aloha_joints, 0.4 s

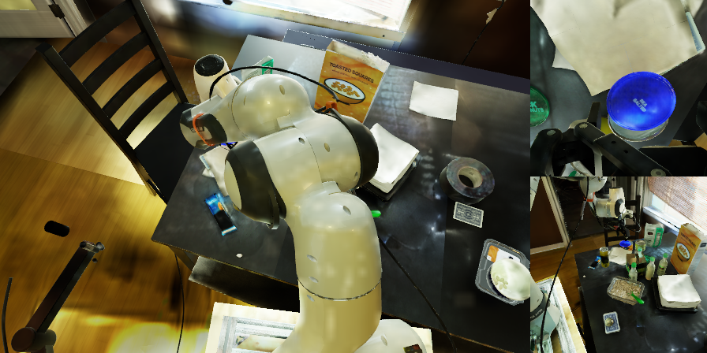R joints 20 40 9 -100 -15 146 33, 619 329 128, 15 2 -99, -12 99 0, 88. Camera 8 126 1035, 46 6 -89, 12 -99 0
[0.347, 0.693, 0.162, -1.747, -0.270, 2.555, 0.577, 1.00]

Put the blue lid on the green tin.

[0.358, 0.756, 0.149, -1.736, -0.284, 2.607, 0.592, 1.00]
